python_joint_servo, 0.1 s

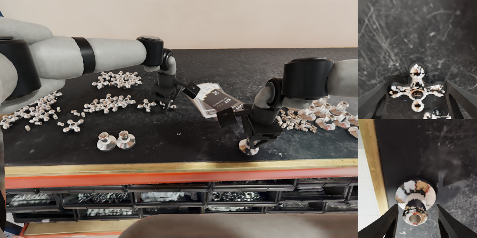R joints -76 62 -83 -131 10 57 -57, 378 -149 41, 0 -1 -100, 100 3 0, 44. L joints -72 31 -72 -83 -7 17 -74, 551 94 23, 0 0 -100, -90 43 0, 65. Torso joints 645. Base. Camera 68 58 439, 70 0 -71, 0 -100 0
right.servo_j([-1.331, 1.074, -1.441, -2.287, 0.168, 0.988, -0.999])
right.gripper.move(0.044)
left.servo_j([-1.250, 0.546, -1.256, -1.449, -0.129, 0.292, -1.297])
left.gripper.move(0.065)
torso.move(0.645)
base.move(0.000, 0.000, 0.000)

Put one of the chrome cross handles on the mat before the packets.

right.servo_j([-1.332, 1.074, -1.442, -2.287, 0.168, 0.987, -0.996])
right.gripper.move(0.046)
left.servo_j([-1.253, 0.547, -1.255, -1.451, -0.127, 0.292, -1.300])
left.gripper.move(0.025)
